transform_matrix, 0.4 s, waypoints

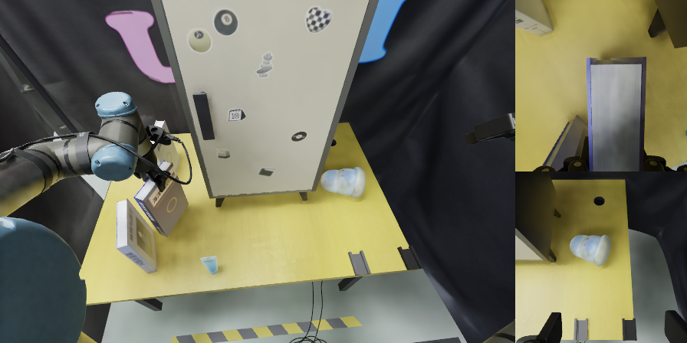R 380 -436 573, 47 0 -88, 1 -100 0, 88. L 548 322 273, 1 1 -100, -45 -90 -2, 34. Camera 76 49 915, 61 -6 -79, -10 -100 0
right matrix: 0.883 0.012 0.469 0.380 0.013 -1.000 0.002 -0.436 0.469 0.004 -0.883 0.573; gripper: 0.088
left matrix: 0.895 -0.445 0.012 0.548 -0.445 -0.895 0.011 0.322 0.006 -0.016 -1.000 0.273; gripper: 0.034

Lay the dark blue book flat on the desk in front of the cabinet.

left matrix: 0.721 -0.669 0.180 0.472 -0.692 -0.711 0.126 0.269 0.043 -0.215 -0.976 0.303; gripper: 0.000
